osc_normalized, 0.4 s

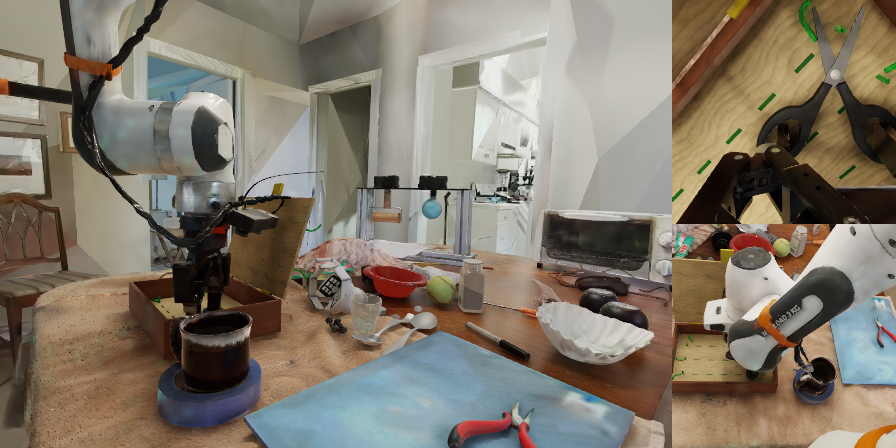R 384 143 28, -2 -3 -100, -76 -65 3, 60. Camera 166 -401 233, 68 73 -9, 74 -68 3

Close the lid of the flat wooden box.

[-0.065, 0.090, 0.047, 0.000, 0.000, 0.000, -0.43]
